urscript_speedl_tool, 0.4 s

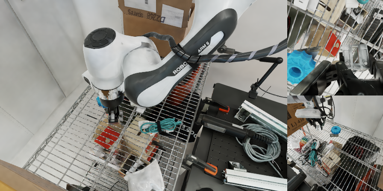R -102 569 326, -2 100 2, 8 2 -100, 40. Camera 682, 0 80 60, 100 0 0

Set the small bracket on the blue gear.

speedl(in_tool([-0.037, -0.107, -0.022, 0.00, 0.00, 0.01]), a=5)
rq_move(253)
